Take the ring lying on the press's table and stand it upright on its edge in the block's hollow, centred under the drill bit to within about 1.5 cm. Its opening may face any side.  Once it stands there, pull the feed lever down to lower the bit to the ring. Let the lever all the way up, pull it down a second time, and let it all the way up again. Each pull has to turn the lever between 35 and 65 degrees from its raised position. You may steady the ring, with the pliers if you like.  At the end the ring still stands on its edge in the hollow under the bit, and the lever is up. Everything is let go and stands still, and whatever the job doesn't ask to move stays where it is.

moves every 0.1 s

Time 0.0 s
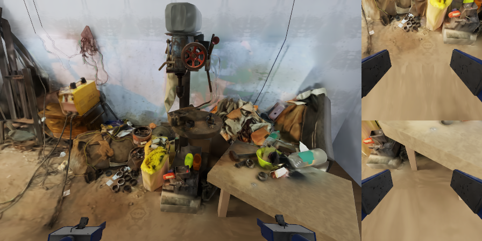C528 R597696369500568573600503497087e598643241 L402698369500569572600501500086e398644241 E500528

R498497505500499500500e501499505 B500500498
R493484521502496502500e505498518
R485471539504492503500e510496534
R479456553505489504500e514491548
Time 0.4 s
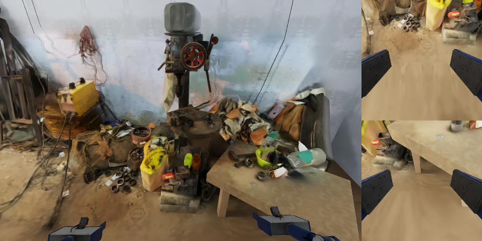C528 R593690379492567573600505507087e601642250 L402698369500569572600501500086e398644241 E500528

R476442560506486504500e518485558
R477427563508484503500e520477564
R479417561508483502500e521469565
R482409555509483502500e522462563
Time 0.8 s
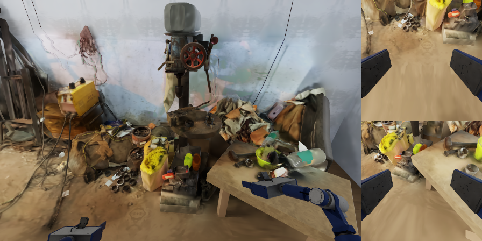C528 R584666400473561574595506529087e609634272 L402698369500569572600501500086e398644241 E500528

R487405546510484502500e521458555
R491409536510486501500e519458546
R494418527509488501500e515461536
R498435518507491501500e511468526
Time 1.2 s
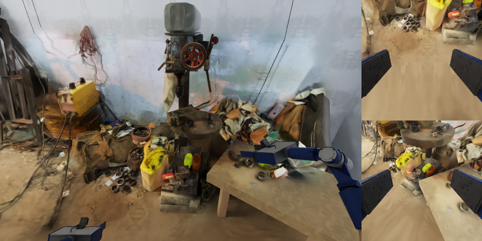C528 R579628417455551573586501552087e618617292 L402698369500569572600501500086e398644241 E500528

R500458510505495501500e507481514
R500479505503499501500e502492506
R499492502
R499495502
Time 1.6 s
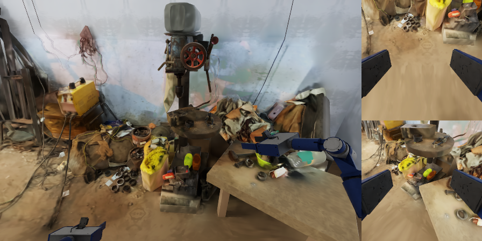C528 R579621418453549573584500554087e619613295 L402698369500569572600501500086e398644241 E500528

R499495502
R500495502
R500494502
R500496501
R499498500
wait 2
B505501500
B510501500
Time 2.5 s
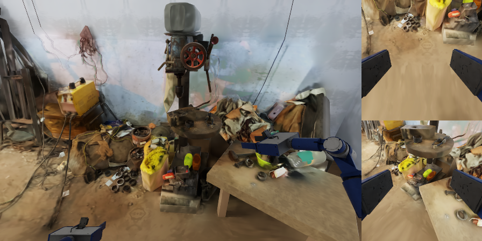C528 R579620418453548574584500554087e619613296 L402698369500569572600501500086e398644241 E500528

B515501500
B518502500
B519502500
B519502500
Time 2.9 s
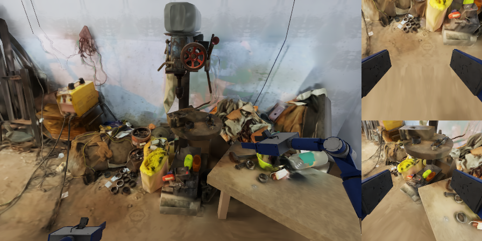C528 R580617416452548573584500555087e621609294 L403695366499569572600501501086e400640237 E500528

B519502500
B519502500
B519503500
B519503500
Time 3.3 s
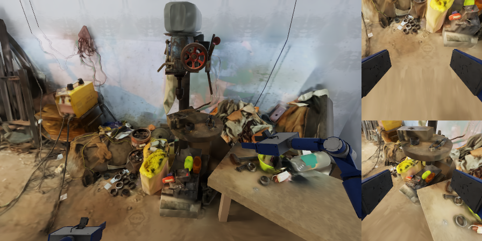C527 R577617420452548573584500555087e618609298 L400694370499569572600501500086e397640242 E500528

B519503500
B519502500
B518502500
B518502500
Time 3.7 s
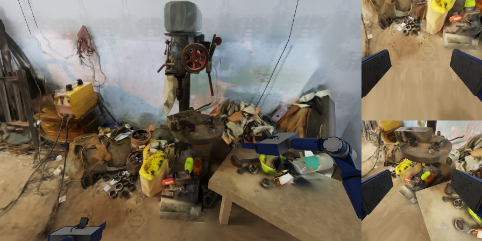C529 R582616418451548573583500556087e626608296 L407694364498569572600501502086e406639236 E500528

B518502500
B519503500
B519503500
B519503500
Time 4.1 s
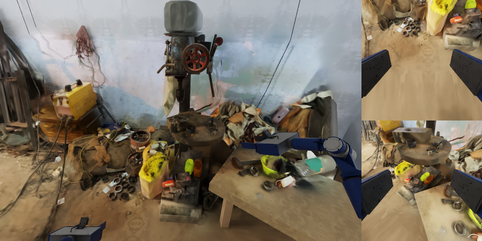C529 R582620412452548574584500555087e623613289 L406698362499569572600501500086e402644233 E500528

B519502500
B519502500
B519502500
B519502500
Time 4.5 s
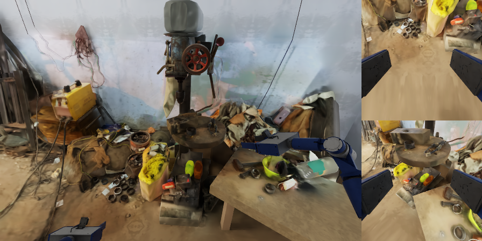C528 R580613421452548573584500555087e621605298 L404691370499569572600501501086e401636242 E500528

B519503500
B519503500
B519503500
B519502500
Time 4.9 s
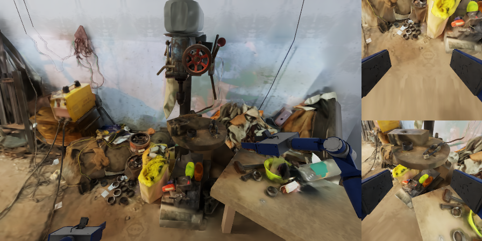C528 R580617416452548573584500555087e621609294 L403694365499569572600501501086e401640237 E500528

B519502500
B519502500
B519502500
B519502500
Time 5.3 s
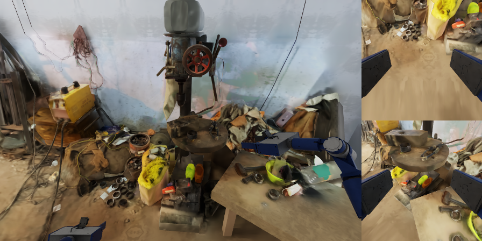C528 R582619418452548573583500555087e623612295 L405697367499569572600501501086e403643238 E500528

B518502500
B518503500
B518503500
B519503500
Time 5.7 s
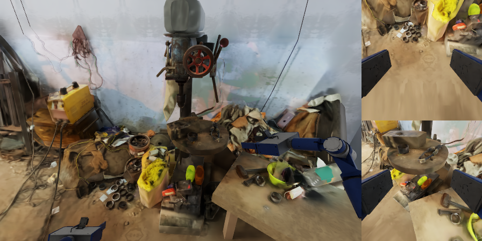C528 R578615420453548574584500554087e619607297 L402692370500569572600501500086e398638242 E500528

B519502500
B519502500
B519502500
B519502500
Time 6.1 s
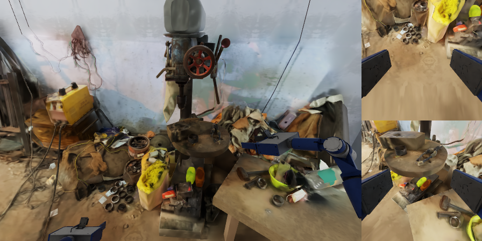C528 R579617416452548574584500555087e620609294 L403695366499569572600501500086e399640238 E500528

B519503500
B519503500
B519503500
B519502500
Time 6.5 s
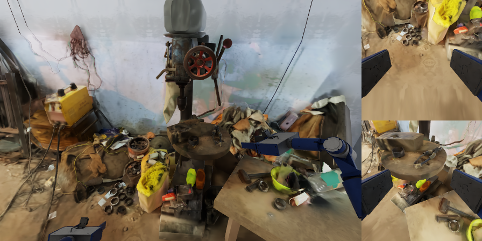C528 R579615417452548573583500555087e621607294 L403693365499569572600501501086e401638237 E500528

B519502500
B519502500
B519502500
B519503500
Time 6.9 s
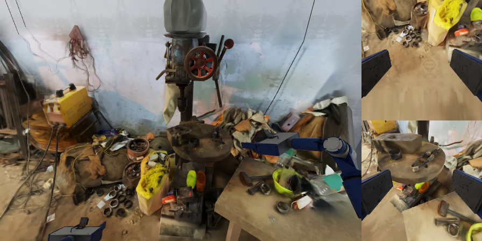C528 R582617415452548574584500555087e623610292 L406695365499569572600501500086e402641237 E500528

B519503500
B519503500
B518502500
B518502500
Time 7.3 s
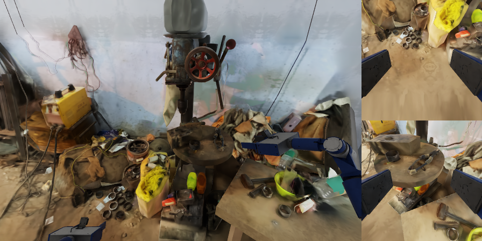C528 R581616417452548573584500555087e622608294 L404694366499569572600501501086e401639238 E500528

B518502500
B519502500
B519502500
B519503500
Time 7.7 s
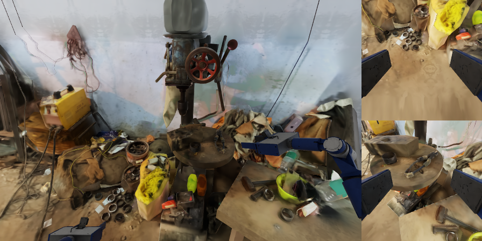C528 R577615413452548573584500555087e618608290 L401693362499569572600501501086e398639233 E500528

B519503500
B519503500
B519502500
B519502500
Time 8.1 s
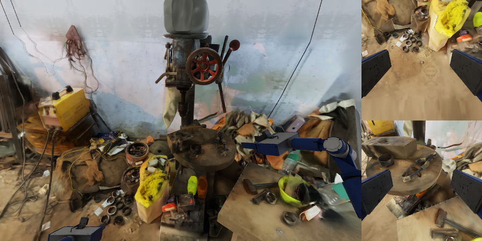C528 R578617416452548573583500555087e620609294 L402695365499569572600501501086e399640237 E500528

B519502500
B519502500
B519503500
B519503500
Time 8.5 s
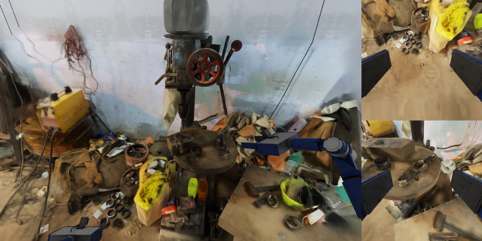C529 R579620417452548574584500554087e619613294 L402698367499569572600501500086e399644238 E500528

B519503500
B519502500
B519502500
B519502500
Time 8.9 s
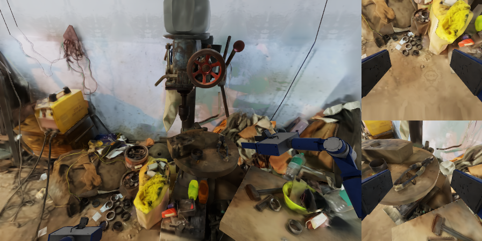C528 R581616417453548574584500554087e621608294 L404694367500569572600501500086e400639239 E500528

B518502500
B518502500
B518502500
B519503500
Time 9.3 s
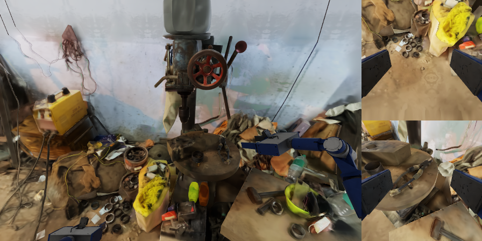C528 R575616416452548574584500554087e616609294 L399694367500569572600501500086e395640238 E500528

B519503500
B519503500
B519502500
B519502500
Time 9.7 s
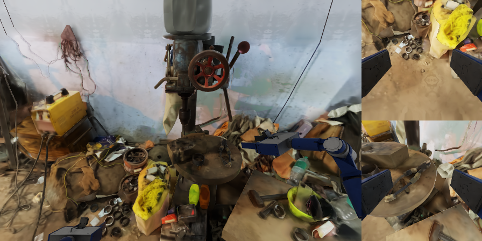C528 R579620422452548573583500555087e620612300 L402697371499569572600501501086e400643243 E500528

B519502500
B519502500
B519503500
B519503500
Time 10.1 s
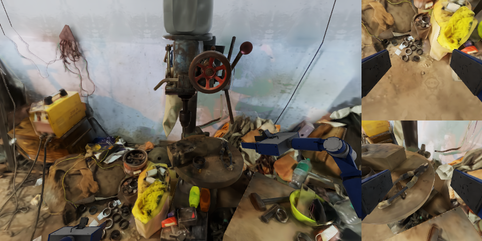C529 R577618416452548573584500555087e618611293 L401696365499569572600501501086e398642237 E500528

B519503500
B519502500
B519502500
B519502500
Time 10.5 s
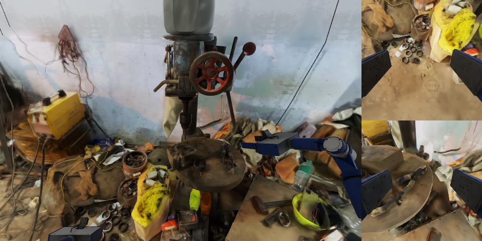C528 R587614419451548573583500555087e629607297 L411692367499569572600501501086e408637239 E500528

B519502500
B519503500
B518503500
B518503500
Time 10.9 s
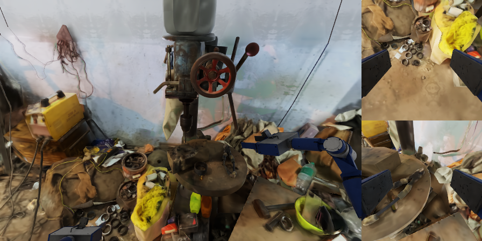C528 R580618414453548574584500554087e620610291 L403695366500569572600501499086e398641238 E500528

B518502500
B519502500
B514502500
B509502500
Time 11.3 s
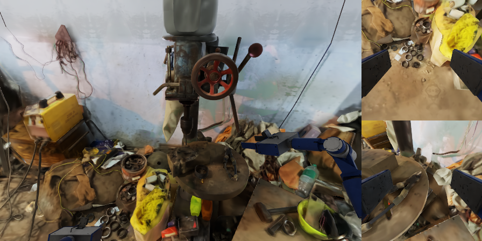C528 R579614416452548573584500555087e620607293 L403692365499569572600501501086e399638237 E500528

hold
hold
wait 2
R488502493497501498500
R476505485495502496500
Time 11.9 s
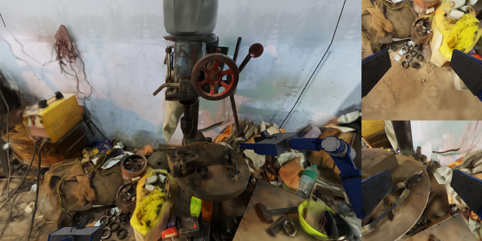C528 R579621416455551573585500553087e621613294 L405698368500569572600501500086e401644240 E500528

R478504486496501496500
R478505486497501497500
R473506483496501497500
R470506482495501497500
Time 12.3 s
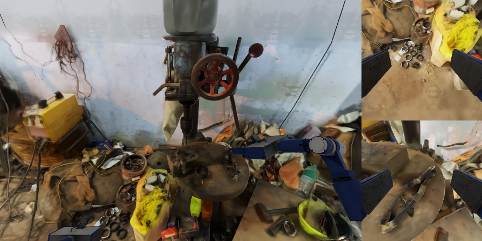C528 R568623409458558570586500551087e617615294 L405698368500569572600501500086e401644240 E500528

R471506483495502497500
R470507483495502497500
R470506483495502497500
R470506483495502497494
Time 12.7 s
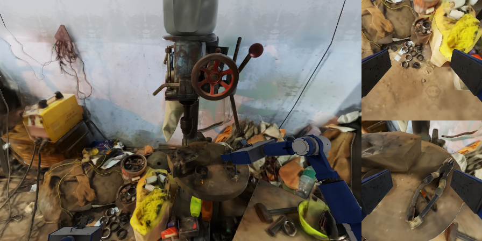C528 R555627402464565567588500548085e611616296 L405698368500569572600501500086e401644240 E500528

R470507483496501497494
R470507483496501497500
R470508484495502497500
R470508485495502497500
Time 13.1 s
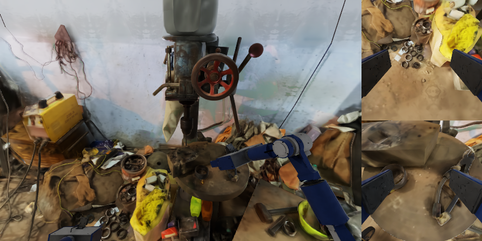C528 R543630395468571563589500545082e602616298 L405698368500569572600501500086e401644240 E500528

R473507487495502498500
R482505492497501499500
R486506495498501498500
R486508497498501498500
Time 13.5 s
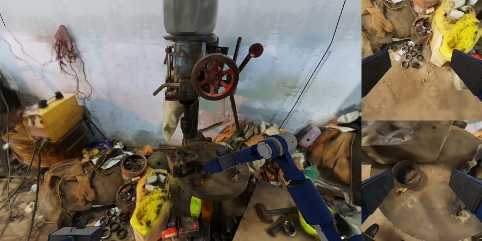C528 R535633392472575560590499543082e595615299 L405698368500569572600501500086e401644240 E500528

R486507497498500499500
R490506498498501499500
R492505499
R493504499499500500500
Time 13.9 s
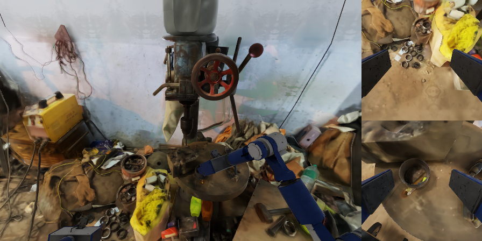C528 R531635391473576559590499543082e592615299 L405698368500569572600501500086e401644240 E500528

R495503499
R495502499499500499500
R496502499
R496502499499501500500
